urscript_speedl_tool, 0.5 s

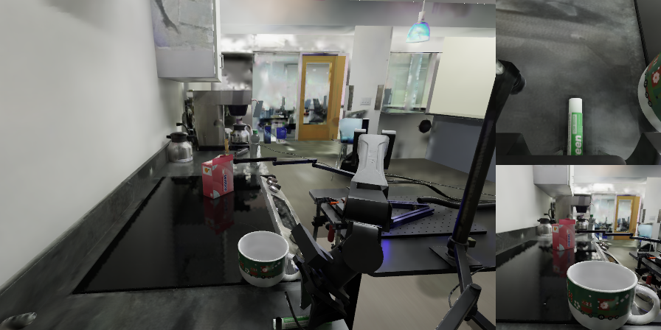R 124 429 383, -68 73 -6, -13 -4 99, 42. Camera 441, 0 29 96, 100 0 0

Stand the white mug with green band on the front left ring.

speedl(in_tool([0.134, 0.040, -0.053, -0.03, 0.25, 0.14]), a=5)
rq_move(113)
